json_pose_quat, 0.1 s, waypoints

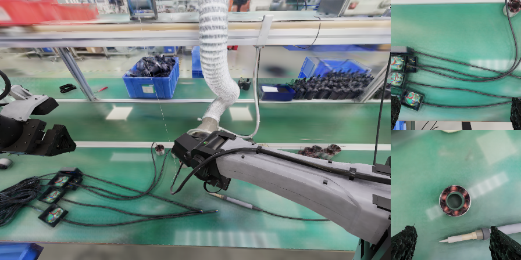R 311 -70 110, 42 -25 -87, -47 -88 2, 63. L 272 352 299, 44 0 -90, -2 -100 -1, 94. Camera 51 -4 561, 73 2 -68, 2 -100 -1
{"right": {"position": [0.311, -0.070, 0.110], "rotation": [0.072, 0.939, -0.232, 0.243], "gripper": 0.063}, "left": {"position": [0.272, 0.352, 0.299], "rotation": [0.004, -0.974, 0.013, -0.226], "gripper": 0.094}}

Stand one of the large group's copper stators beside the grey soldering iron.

{"right": {"position": [0.309, -0.073, 0.130], "rotation": [0.067, 0.939, -0.234, 0.244], "gripper": 0.064}, "left": {"position": [0.271, 0.352, 0.299]}}
